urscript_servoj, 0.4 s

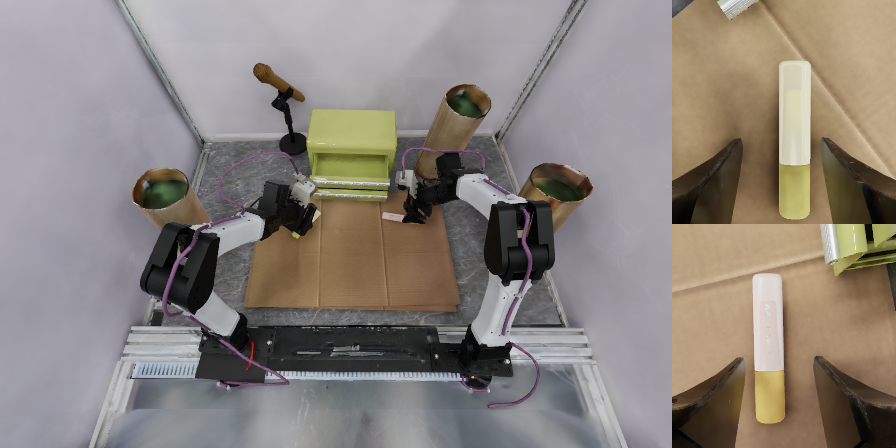R joints 8 117 83 -39 -43 -66, 409 -147 49, 11 72 -69, 99 -15 0, 52. L joints -16 94 47 0 12 13, 367 171 40, 59 -38 -71, -55 -84 0, 56. Camera -98 6 853, 49 7 -87, 8 -100 -3
servoj([0.1397, 2.0461, 1.4486, -0.6740, -0.7496, -1.1526]) # right
rq_move(98) # right
servoj([-0.2833, 1.6344, 0.8153, 0.0045, 0.2052, 0.2300]) # left
rq_move(87) # left

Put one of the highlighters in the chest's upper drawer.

servoj([0.1692, 2.0668, 1.4056, -0.6100, -0.7240, -1.1324]) # right
rq_move(97) # right
servoj([-0.3013, 1.6777, 0.7841, 0.0802, 0.2005, 0.2188]) # left
rq_move(86) # left
